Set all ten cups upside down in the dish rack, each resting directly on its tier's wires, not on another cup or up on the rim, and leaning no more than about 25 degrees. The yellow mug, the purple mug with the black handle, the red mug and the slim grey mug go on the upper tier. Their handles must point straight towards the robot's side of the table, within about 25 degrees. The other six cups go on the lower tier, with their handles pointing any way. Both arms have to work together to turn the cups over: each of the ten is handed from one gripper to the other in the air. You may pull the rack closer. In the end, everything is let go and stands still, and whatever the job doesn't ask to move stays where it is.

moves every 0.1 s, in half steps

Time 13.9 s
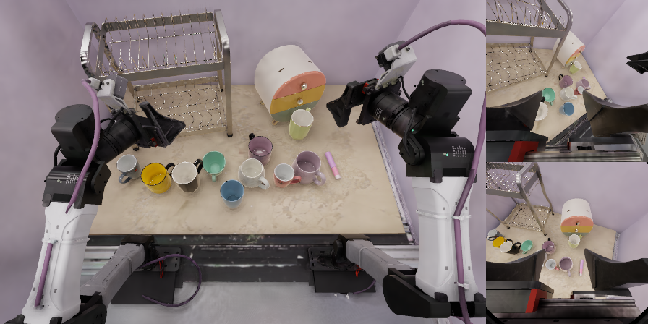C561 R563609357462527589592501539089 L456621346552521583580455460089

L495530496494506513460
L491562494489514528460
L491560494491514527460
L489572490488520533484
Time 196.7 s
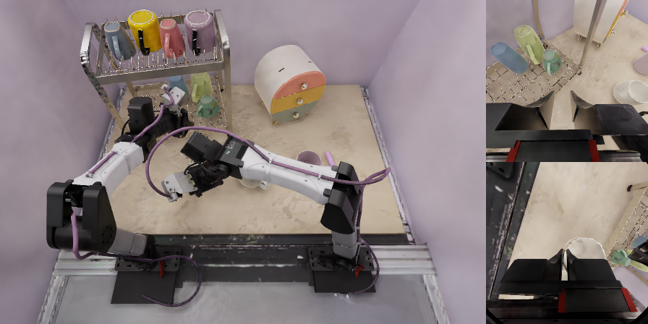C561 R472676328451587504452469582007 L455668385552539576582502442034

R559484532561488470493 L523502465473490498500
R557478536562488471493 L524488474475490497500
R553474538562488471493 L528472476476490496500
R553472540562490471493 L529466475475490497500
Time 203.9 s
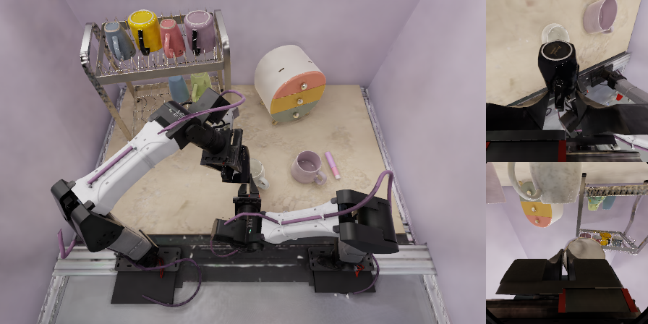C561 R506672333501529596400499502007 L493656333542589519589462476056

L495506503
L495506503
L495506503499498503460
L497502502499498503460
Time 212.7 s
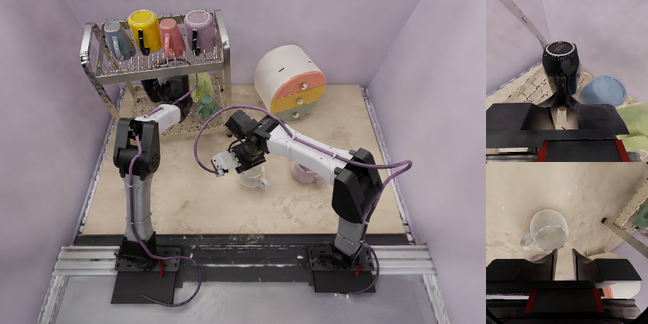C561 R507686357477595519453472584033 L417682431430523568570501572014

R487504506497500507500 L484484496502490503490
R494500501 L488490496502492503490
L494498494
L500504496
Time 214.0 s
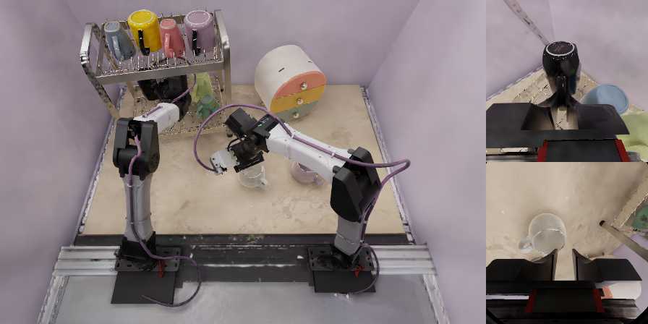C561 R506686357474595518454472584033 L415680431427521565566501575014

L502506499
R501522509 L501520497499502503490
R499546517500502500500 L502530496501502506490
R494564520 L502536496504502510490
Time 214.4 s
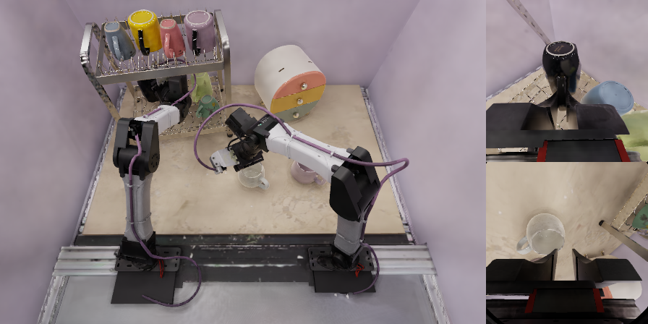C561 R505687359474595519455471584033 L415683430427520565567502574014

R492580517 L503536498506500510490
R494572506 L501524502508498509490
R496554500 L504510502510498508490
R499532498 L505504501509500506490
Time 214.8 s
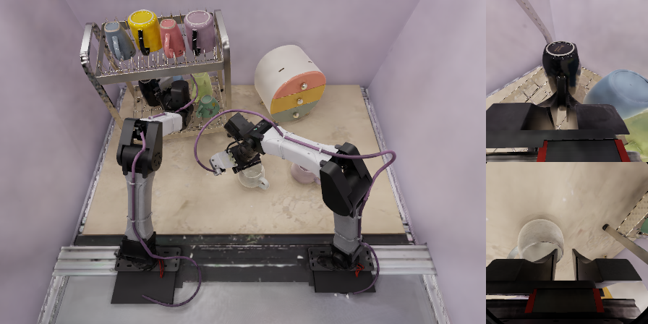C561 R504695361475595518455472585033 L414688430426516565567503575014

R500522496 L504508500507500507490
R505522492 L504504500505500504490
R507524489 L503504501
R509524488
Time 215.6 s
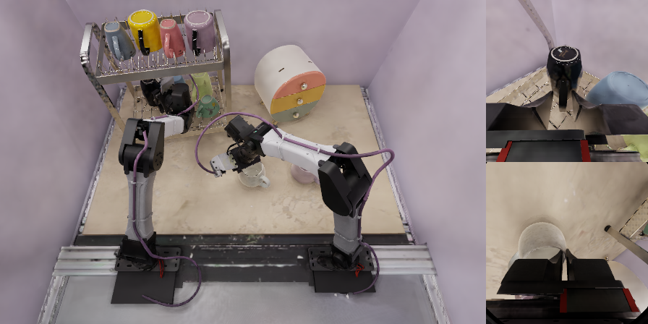C561 R505698361474595518455471585006 L415687430425510565565500576041

R501502497499500498494 L503512498494502501500
R501502497499500498494 L503516498491504501500
R501502497499500498494 L503516498491504501500
L503516498491502501500
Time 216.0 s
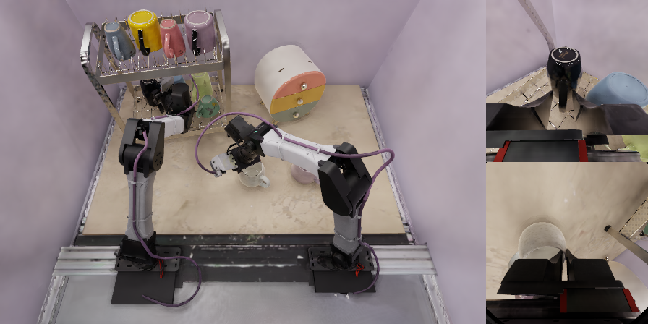C561 R505698361474595518455471585006 L415687430425510565565500576042

R501486497 L517510485491502501500
R501470497 L529504475494502501500
R501444497498502504494 L549490458
R499418498498502508494 L558466446
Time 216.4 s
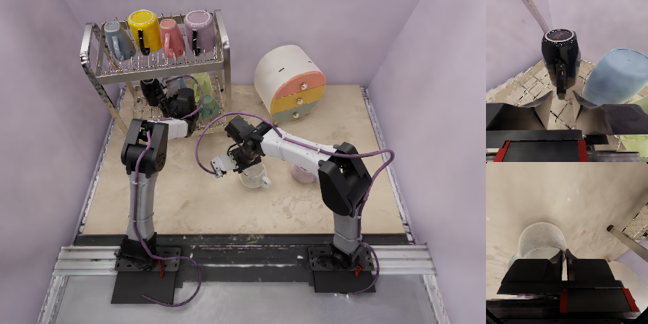C561 R506697360477596516454475585006 L420693426427514566568507573042

R492400502499504514494 L554440446506498499500
R484388508500506523494 L545418440517498490500
R484382508499508529494 L535418434524500481500
R487386506498508532494 L527434432523500477500
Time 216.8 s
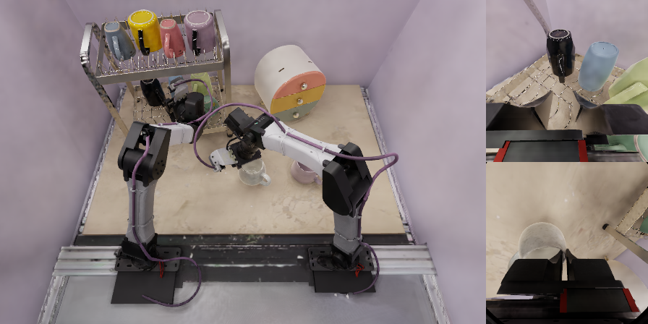C561 R504690360473595513456476586006 L429687417429514569571505571042

R487384506498510534494 L525444429524502471500
R482382504498510539494 L528450427526506466500
R479378504498510543494 L527458425524508467500
R475376506499510548494 L527456425526510463500
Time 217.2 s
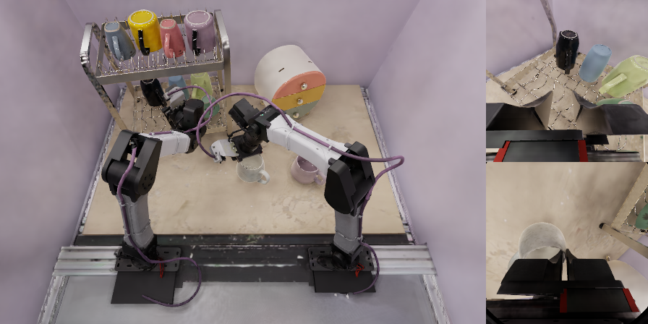C561 R504685360465593509462477590006 L433681405434517573573491568042

R473376505499510548494 L527456425527512460500
R469378507500510549494 L526462423524512459500
R465380507498510550494 L525464422524514459500
R463380509497510553494 L524466420524514459500
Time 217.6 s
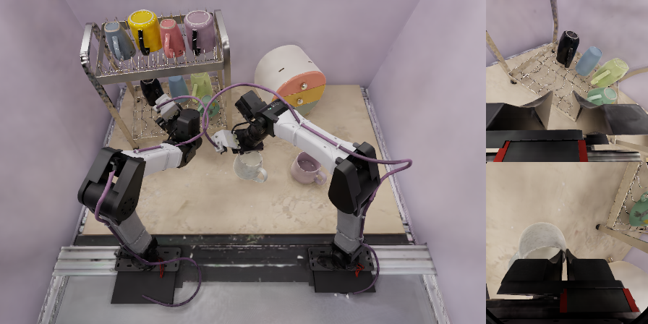C561 R503681361455589506470479593006 L437676392442519579574472562042

R459376513499510557494 L523474418521514461500
R457372517499510559494 L522476416520514460500
R455368518500510561494 L524476417520514460500
R454368516500508561494 L521482419518514461500
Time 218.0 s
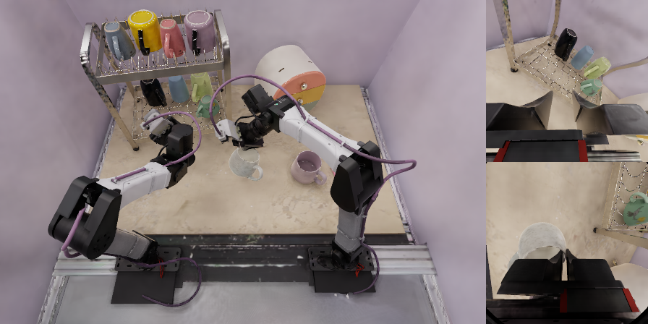C561 R500677363443582503480482596006 L440672378451521585572455553042

R452366518501508563494 L523484418518514461500
R449364517499508564494 L523490418518516461500
R453368515500506561494 L521494426516514465500
R453370512496504563494 L524492424517516462500
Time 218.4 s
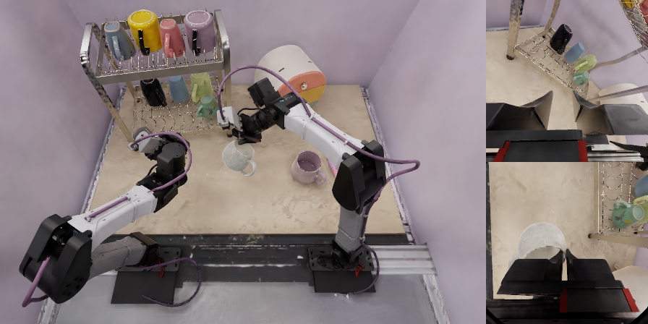C561 R497673366431572504488484598006 L442669366461519590568440543042

R455370511493504565494 L529492424517516459500
R461380505496502559494 L525498438514514466500
R461378505493502561494 L531496439515516463514
R459372506492500564494 L535498439514516461514
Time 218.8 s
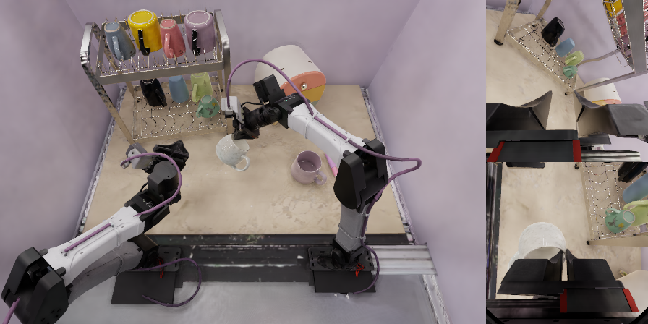C561 R493669369419559503498491600006 L447666355474515595558424528051

R464374503497498556494 L529504452509514469510
R465368505496496559494 L532492452511514465500
R465368505493496561494 L534488456511512465500
R464368503490494565494 L549482449513516459500
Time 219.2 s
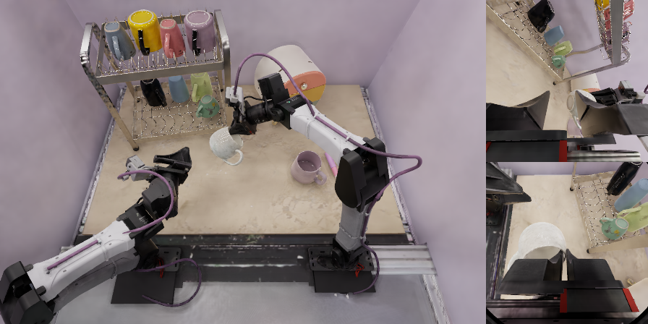C561 R489664372410544503504500600006 L455663346488511599547413515056

R466366502488492566494 L556472450513520457500
R473374498496490554494 L531478470510508466500
R475376494496488551494 L531474478509508469500
R477382493497486549494 L540468480508510467500
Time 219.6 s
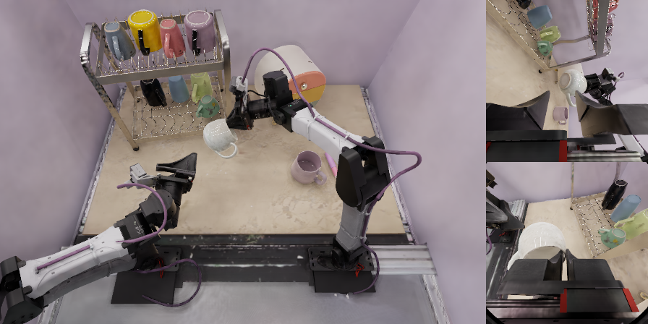C561 R486658374404526502505509599006 L463658340500506600533406506056

R482396490496486543494 L541464482509510469500
R484404489496486540494 L548452482510514466500
R486414488495486538494 L549438484509514464500
R487422487493486535494 L550432486509516464500
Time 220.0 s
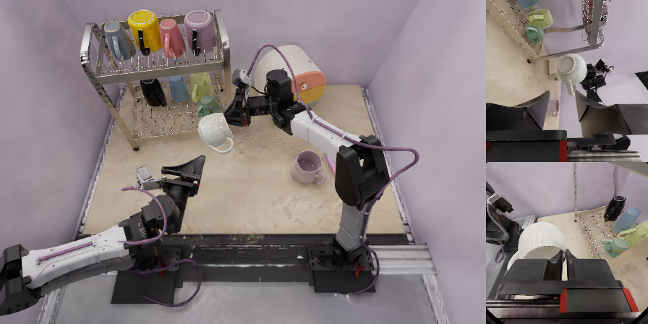C561 R483652373401512499501516599006 L471655336510503599523403500056

R491430485495488531494 L552424489509516464500
R493430485500488526494 L546426498508514467500
R496432482503490524494 L542432500506514471500
R495434484504490521494 L538440500503514475500
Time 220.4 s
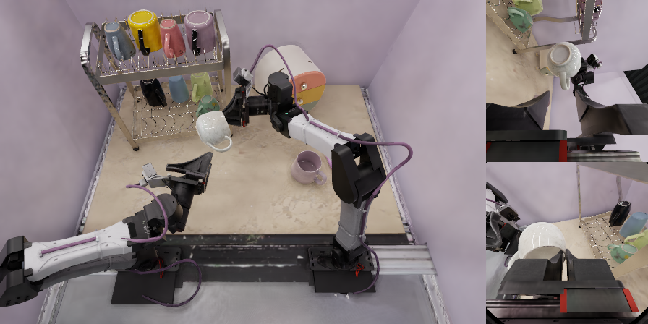C561 R481650372400505496497522598006 L476649336515500599515401498056

R498442485504492518494 L534444498504514476500
R496446486505494516494 L531452497504512479500
R497450488507494515494 L528458497503510482500
R497452488506496513494 L527458498504510484500
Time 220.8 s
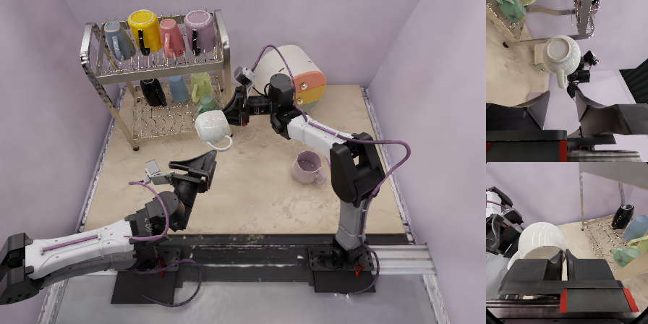C561 R481648371400500493493523597006 L480646336520499598510401497056

R498454489506496513494 L525454499503510482500
R498456489506496513494 L523454500503510482500
R498456492507496512494 L521458499504508484500
R499458494506498510494 L515464498503506486500
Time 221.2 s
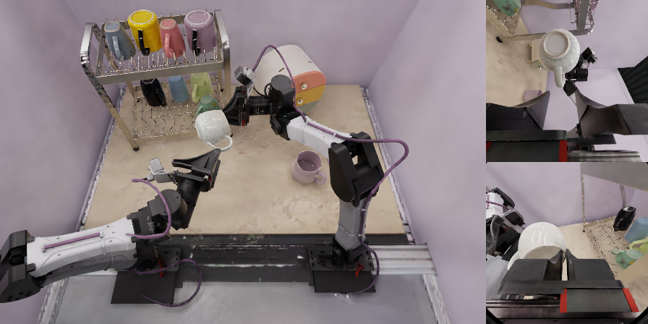C561 R481647371400498492492524597006 L483645336522499597508400497056

R500458493508498509494 L511470498503506486500
R500458493508498509494 L509470499503504486500
R500458493508498509494 L509470499503504486500
R500460493507500507494 L507470500502504487500
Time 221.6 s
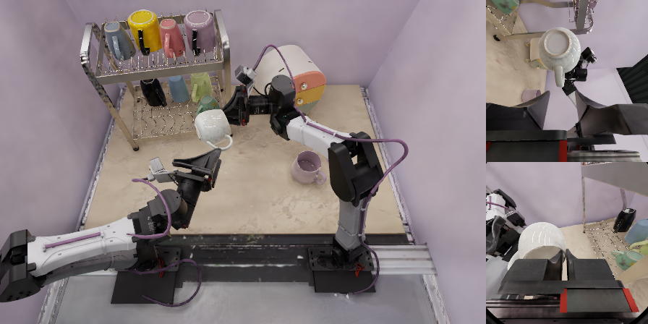C561 R481646371400496491491524597006 L483644336523498597506400496056

R500466496506500506494 L507474500503504489500
R501472497505500504494 L504480500502502492500
R501474497505500504494 L502492499
R501476497507500503494
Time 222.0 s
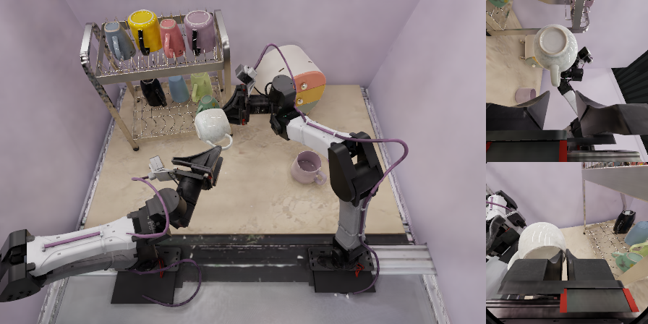C561 R481645370401495491490523597006 L484641336524496597502400495056

R501478497505500501494
R501480497
R501480497
R501482497
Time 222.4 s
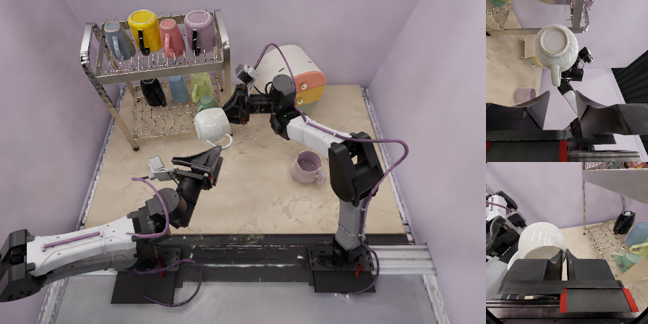C561 R481644370401495491490523597006 L484640336524496597501400495056

R501484497
R499490498
hold
R498504501
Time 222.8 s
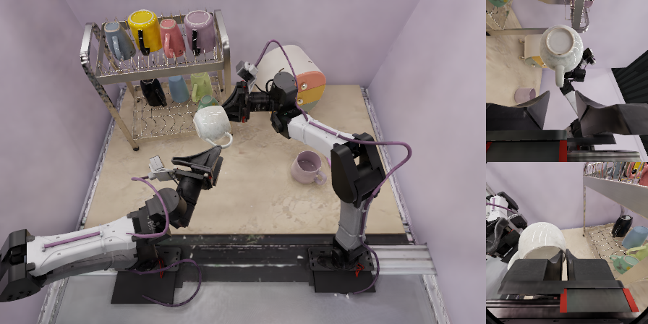C561 R481641370401494491490521597006 L484640336524496597501400495056

R498508501
R501506502
R501506502
R500506500
R500506500
R501506502
R501506502
R500504500
R500504500 L500498500492498498500
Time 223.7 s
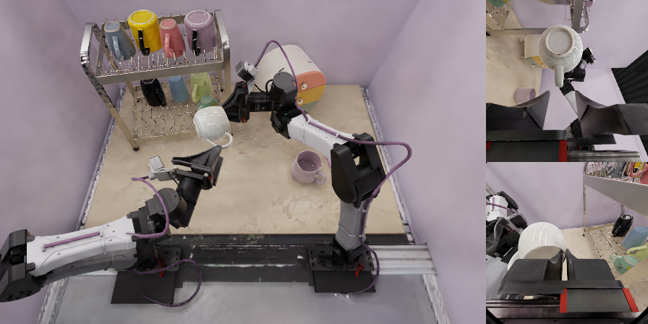C561 R481642370401495491490521597006 L484640336524496597501400495056

R500504500 L501492502484496496500
R500504500 L501488502475494494500
R500504500 L500494500472494496500
R500504500 L504518521475494501500
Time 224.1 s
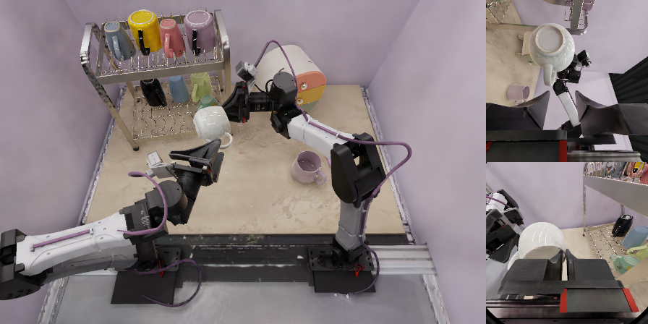C561 R481642370401495491490521597006 L485634336523502597495400503056

R500504500 L505536539483496506500
R500504500 L509542549489498509500
R500504500 L510532536494500506500
R500504500 L514516527
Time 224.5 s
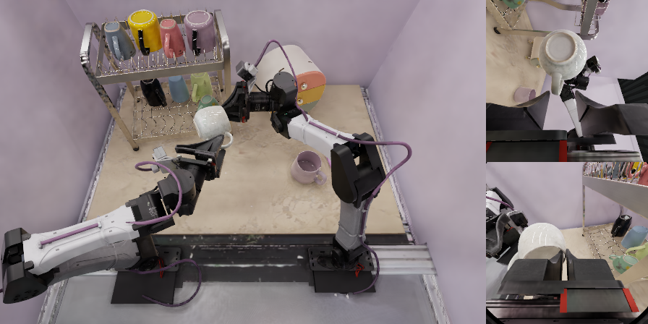C561 R481642370401494492491520597006 L486639342520510598500401510056

R499506498 L509500523
R499504498 L507494526501504495500
R500504500 L507492524501504495500
R500504500 L510488520503504493500
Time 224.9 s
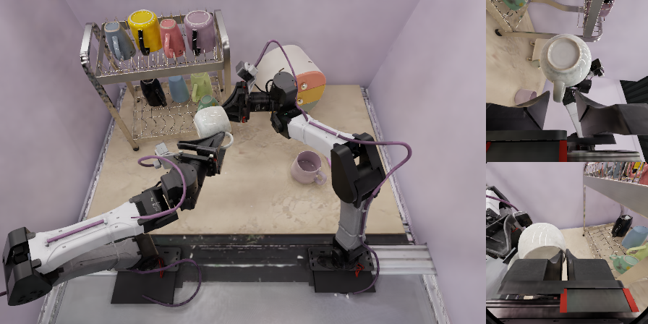C561 R481642370401495491490520597006 L486641345520511597500401511056

R500504500 L510488517504504495500
R500504500 L510490517504502495500
R500504500 L507488519504502495500
R500504500 L506486513504502495500
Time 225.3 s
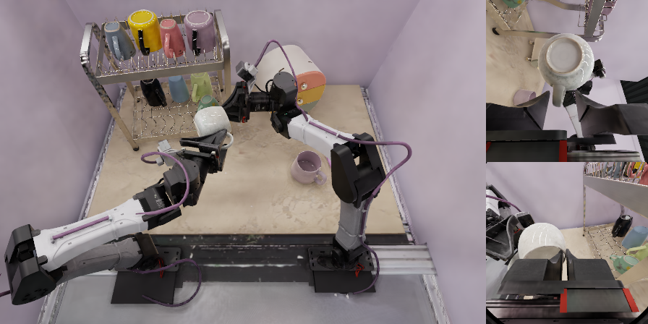C561 R481642370401495491490520597006 L487641348520511597500401512056

R500504500 L504486510504502495500
R500504500 L503486505504502495500
R500504500 L502488503
R498504501 L502488503
